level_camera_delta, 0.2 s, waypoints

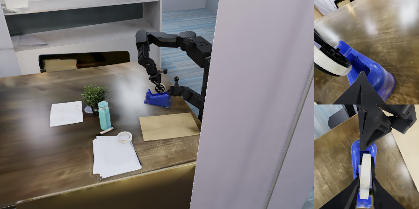R 15 1053 1798, 40 91 -11, -25 0 -97, 21. L 80 1111 1788, -63 47 62, 77 44 46, 0. Camera 1228, 0 56 83, 100 0 0

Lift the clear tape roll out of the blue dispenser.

R498495501501502500479 L504514500497501496500
